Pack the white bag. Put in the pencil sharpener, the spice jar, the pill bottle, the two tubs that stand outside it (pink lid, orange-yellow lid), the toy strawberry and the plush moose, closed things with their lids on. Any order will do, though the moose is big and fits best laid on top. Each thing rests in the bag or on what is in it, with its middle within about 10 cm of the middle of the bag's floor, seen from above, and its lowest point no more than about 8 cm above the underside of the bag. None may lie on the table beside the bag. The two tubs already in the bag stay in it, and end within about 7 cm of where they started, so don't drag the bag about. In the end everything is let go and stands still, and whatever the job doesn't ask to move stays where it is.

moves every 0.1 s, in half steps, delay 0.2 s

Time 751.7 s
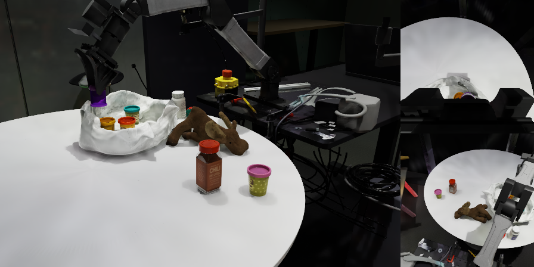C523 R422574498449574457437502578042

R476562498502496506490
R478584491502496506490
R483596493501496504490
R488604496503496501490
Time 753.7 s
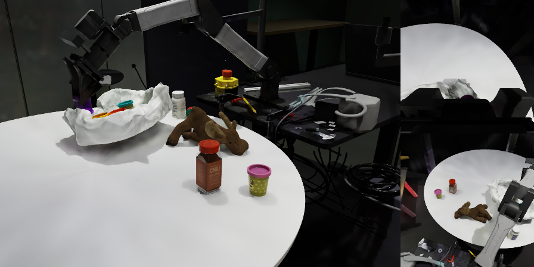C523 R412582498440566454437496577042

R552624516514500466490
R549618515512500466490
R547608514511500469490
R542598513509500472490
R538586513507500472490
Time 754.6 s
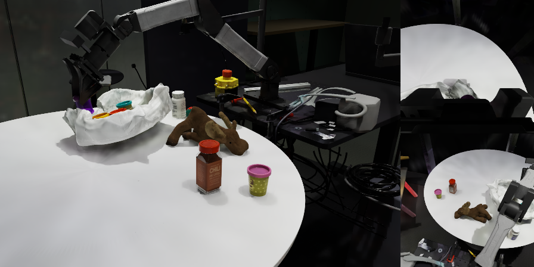C523 R412582498441566454436497577042

R520536502499498485490
R515528501497500486490
R511520501497500491490
R503512503497502492490
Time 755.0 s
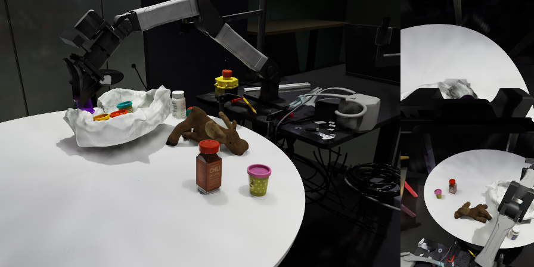C523 R413581497442566452435499576042

R499504503497502497490
R499496504
R498488507
R499476509
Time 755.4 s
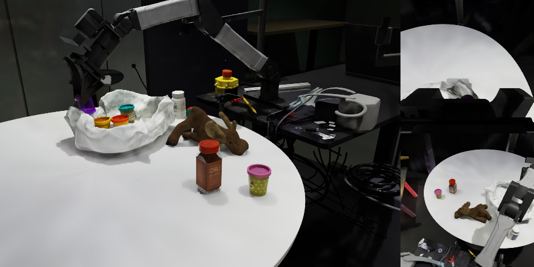C523 R414581496444567451435500576042

R499466509
R497458509497504503490
R497454509495504504490
R497452509495504504490
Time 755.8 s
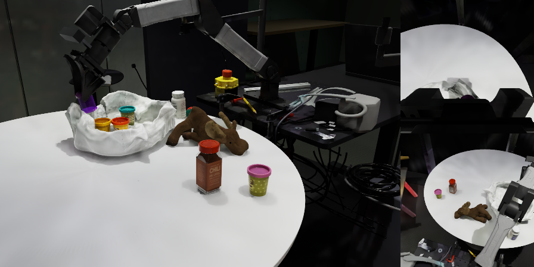C523 R415578497445567451434501575042

R497442509496504506490
R492440509494504508490
R492446507494504508490
R492452507494504508490
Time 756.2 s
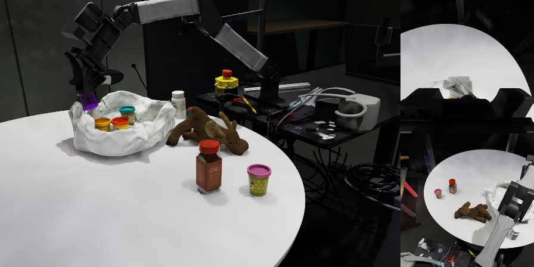C523 R416577497446568451435502576042

R491452505494504508490
R489452506495504510490
R489452504495504510490
R487452504495504510490
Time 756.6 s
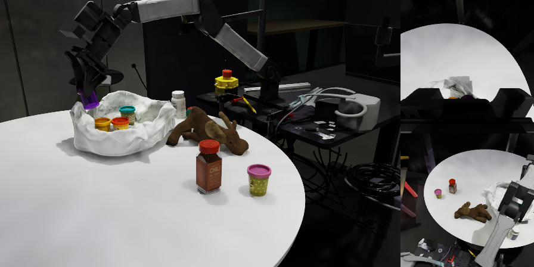C523 R416577497446569452435503576042

R489454504495504510490
R491458503495502510490
R494470502496502508490
R496472499498500507490
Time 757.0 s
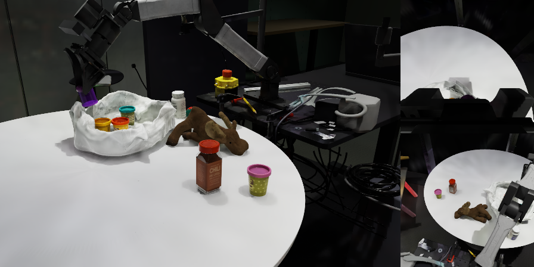C523 R415574498445568452436503577042

R497476497498500507490
R497486497
R497496497
R499506498
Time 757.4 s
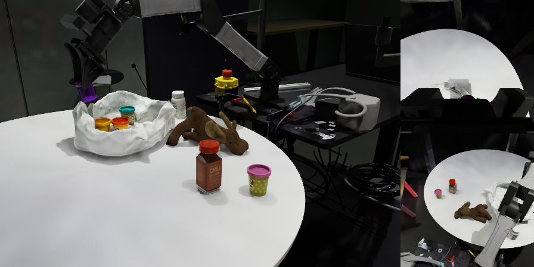C523 R415570498443566451436502577042

R502514499
R504518499
R504514501
R502508499
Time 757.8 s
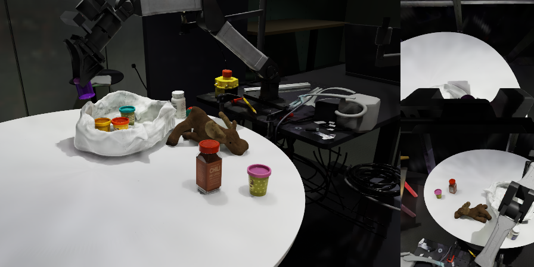C523 R414570498442565451436501577042

R502508499
R502504499
R502504499
R500504500
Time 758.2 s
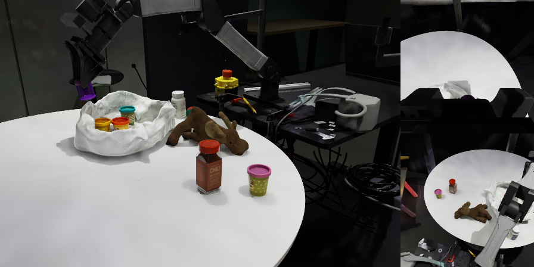C523 R415570498442565451436502577042

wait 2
R496488501499504503490
R492476503498510507490
R502466512494526513490
R513454521491542518490
R532470527489554518490
R535482522489560523490
R528524514490550520490
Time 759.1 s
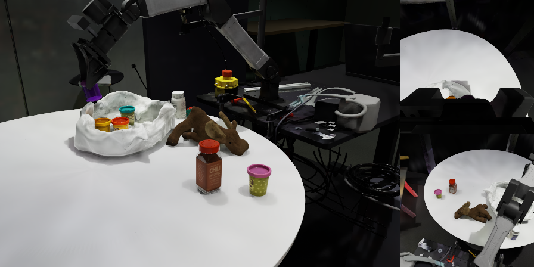C523 R420571503436565460449502586042

R518562511492542515490
R500586506495528510490
R496596506497518505490
R487580500497510505490
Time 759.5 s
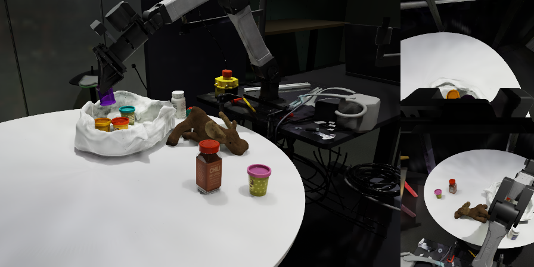C523 R429580505427562473466501594042

R486580496499504503490
R492586496
R502594499504502492490
R507584502505502490490
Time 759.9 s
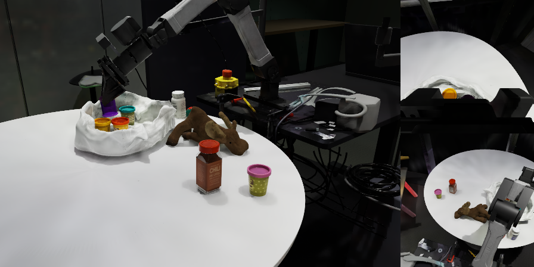C523 R428586506423558474469501595042

R504568501505502490490
R504554501504502492490
R502550499504502492490
R504550499504502492490
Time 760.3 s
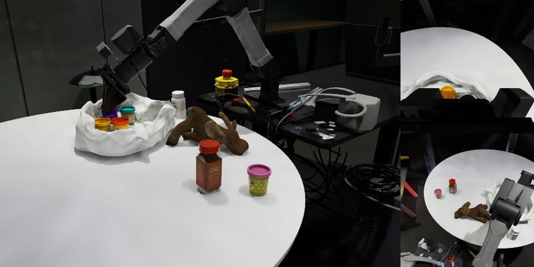C523 R428591506424560475469501595042

R504552501504502492490
R504552501504502492490
R506546500503502491490
R506532500502500493490
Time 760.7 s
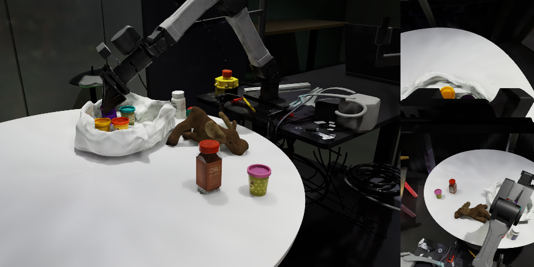C523 R428593506424560476470501595042

R504510499
hold
hold
R502500499500500500516
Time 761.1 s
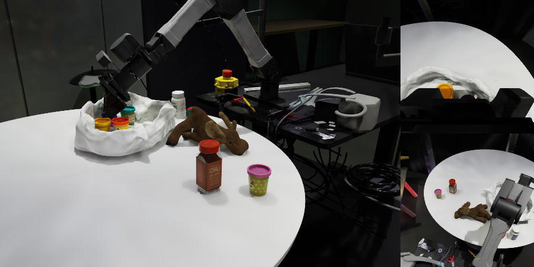C523 R428597506425562476470501596041

R502500499500500500516
R502500499500500500516
hold
hold
hold
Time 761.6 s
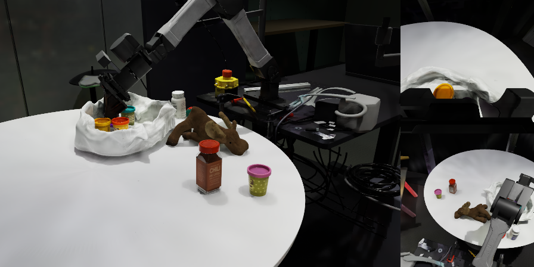C523 R428597506425562476470501596058

hold
R500486500
R500472500
R503438501
R505406503
R527370516501498497508
R540332525500498500508
R572326545498496501513
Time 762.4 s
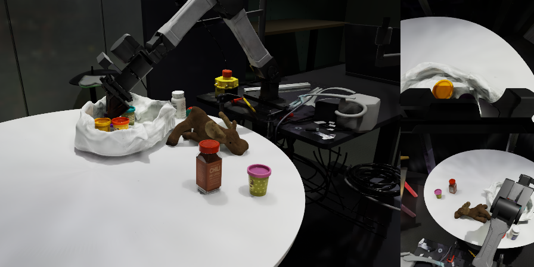C523 R432596507429567478470500596060

R600346564499496498507
R629404583503494491505
R650466599506494481500
R657506603509492476500
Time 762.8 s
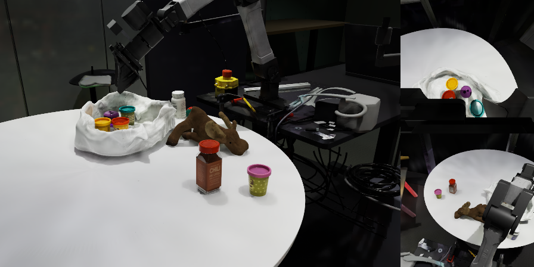C523 R443571513426564477471501596075

R658512599509490476500
R653498590506488481500
R647484586506488485500
R631484576504488488500
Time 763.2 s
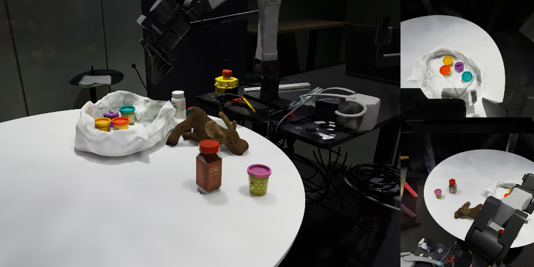C523 R467574530435573480471501596074

R620492569504488488500
R589512550503488491500
R565528535502490493500
R541532516502490493500
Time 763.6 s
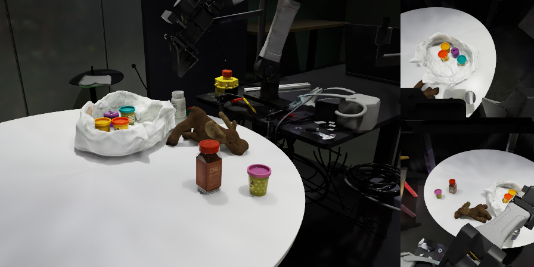C523 R484572542437575481471501596074

R525526506501492496500
R511504502500492500500
R503494501499492503500
R498488501497494505500
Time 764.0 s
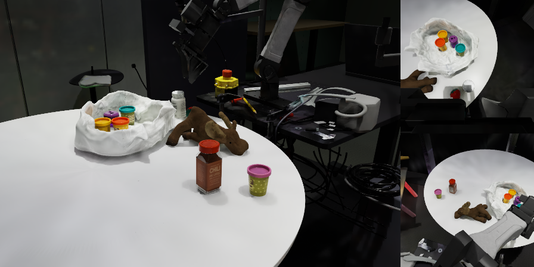C523 R489578544441579481470501595074

R498488501497494505500
R498488501499494504500
R498488501499494504500
R498488501499496504500
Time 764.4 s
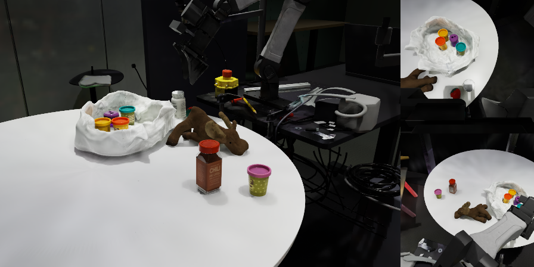C523 R489578544442579480469502595074

R498488501
R500490500
R500492500
hold
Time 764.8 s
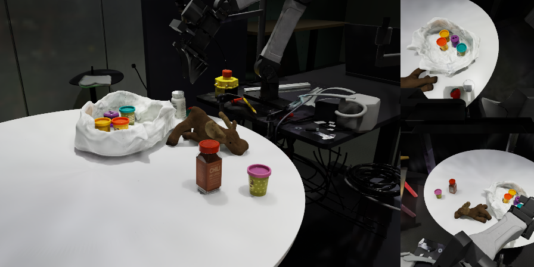C523 R489577544441578478467501595074

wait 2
R480504496500500506500
R460508494499500511500
R434534486499500511500
R416562482499500509500
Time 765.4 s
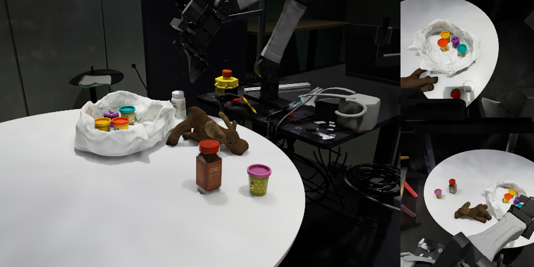C523 R488576544439576478467501594074

R435576484500500500500
R458572489500502500500
R482548491500502500500
R494536494499502498500
